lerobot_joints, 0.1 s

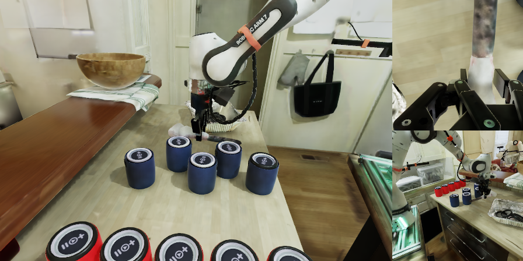R joints -7 36 7 -101 -7 136 -4, 654 -10 68, -3 -1 -100, -12 99 -1, 36. Camera 372 624 440, 38 -80 -45, -89 -45 4
{"j1.pos": -7.1, "j2.pos": 36.4, "j3.pos": 7.0, "j4.pos": -101.1, "j5.pos": -6.9, "j6.pos": 135.8, "j7.pos": -3.6, "grip.pos": 43}

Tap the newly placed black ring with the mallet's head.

{"j1.pos": -7.7, "j2.pos": 28.1, "j3.pos": 8.1, "j4.pos": -100.0, "j5.pos": -5.2, "j6.pos": 124.6, "j7.pos": -4.1, "grip.pos": 0}
